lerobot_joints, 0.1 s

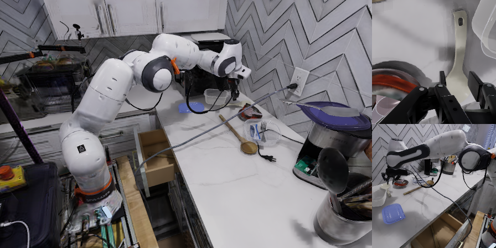R joints 10 38 5 -72 2 131 33, 798 198 89, 29 14 -95, 33 91 24, 35. Camera 112 -558 582, 36 74 -57, 90 -44 -1
{"j1.pos": 9.7, "j2.pos": 38.2, "j3.pos": 4.6, "j4.pos": -71.9, "j5.pos": 1.5, "j6.pos": 130.7, "j7.pos": 33.5, "grip.pos": 40}

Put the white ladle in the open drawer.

{"j1.pos": 9.9, "j2.pos": 43.4, "j3.pos": 5.0, "j4.pos": -64.7, "j5.pos": 1.4, "j6.pos": 127.5, "j7.pos": 32.1, "grip.pos": 40}
